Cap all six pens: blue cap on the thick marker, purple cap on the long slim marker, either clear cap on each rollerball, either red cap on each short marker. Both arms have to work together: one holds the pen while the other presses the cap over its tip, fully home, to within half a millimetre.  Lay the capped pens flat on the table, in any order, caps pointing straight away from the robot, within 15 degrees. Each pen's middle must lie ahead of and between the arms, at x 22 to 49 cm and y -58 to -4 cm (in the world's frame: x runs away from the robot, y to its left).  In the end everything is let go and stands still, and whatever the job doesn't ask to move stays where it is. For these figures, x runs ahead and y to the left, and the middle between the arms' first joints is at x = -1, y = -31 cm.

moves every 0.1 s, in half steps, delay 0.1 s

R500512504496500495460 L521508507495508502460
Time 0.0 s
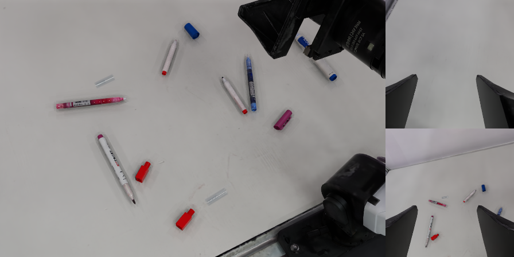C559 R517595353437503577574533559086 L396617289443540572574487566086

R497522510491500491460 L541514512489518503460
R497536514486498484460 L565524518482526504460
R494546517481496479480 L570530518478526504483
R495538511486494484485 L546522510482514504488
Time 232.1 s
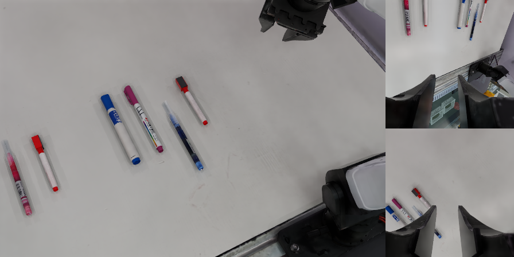C559 R528638382488580559594528481031 L428629314538574555563436543032

hold
hold
hold
hold
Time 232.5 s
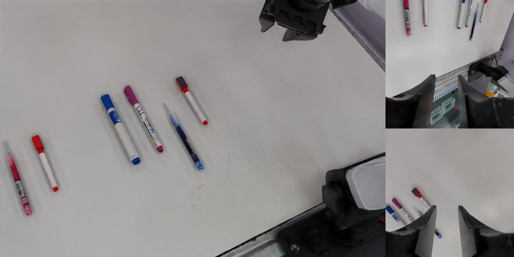C559 R528638382488580559594528481031 L428629314538574555563436543032

hold
hold
hold
hold
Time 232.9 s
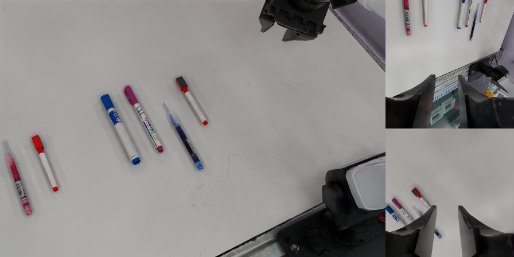C559 R528638382488580559594528481031 L428629314538574555563436543032

done
